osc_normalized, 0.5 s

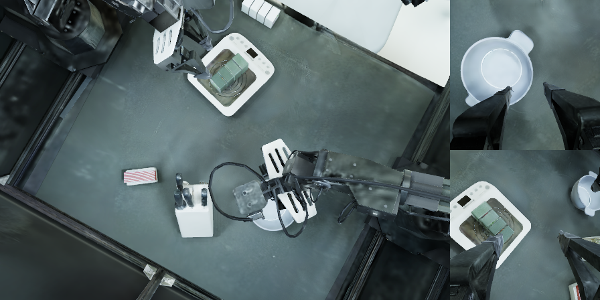R -29 -109 203, -6 69 -72, 84 42 34, 63. L 120 122 120, 23 -15 -96, -61 -79 -2, 35. Camera 152 27 778, -8 -4 -100, -47 88 0

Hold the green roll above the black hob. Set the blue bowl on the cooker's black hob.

[-0.117, 0.061, -0.097, -0.382, -0.193, 0.287, -1.00, -0.049, 0.047, 0.012, 0.141, 0.027, -0.274, -0.11]
